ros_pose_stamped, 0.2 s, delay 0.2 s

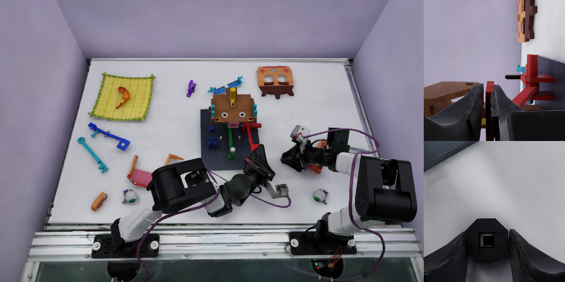R 289 -228 22, 43 75 -50, 86 -50 -1, 32. L 277 -127 103, 75 -66 0, -1 -2 -100, 9. Camera -164 54 954, 49 -2 -87, -2 -100 1
right_pose: {position: {x: 0.2889, y: -0.2281, z: 0.0217}, orientation: {x: -0.752, y: -0.431, z: -0.431, w: 0.250}}
right_gripper: {position: 0.0320}
left_pose: {position: {x: 0.2769, y: -0.1269, z: 0.1025}, orientation: {x: -0.299, y: 0.640, z: -0.649, w: 0.283}}
left_gripper: {position: 0.0095}

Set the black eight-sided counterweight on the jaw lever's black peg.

right_pose: {position: {x: 0.2861, y: -0.2278, z: 0.0302}, orientation: {x: -0.756, y: -0.429, z: -0.425, w: 0.253}}
right_gripper: {position: 0.0000}
left_pose: {position: {x: 0.2769, y: -0.1270, z: 0.1024}, orientation: {x: -0.299, y: 0.640, z: -0.649, w: 0.283}}
left_gripper: {position: 0.0090}
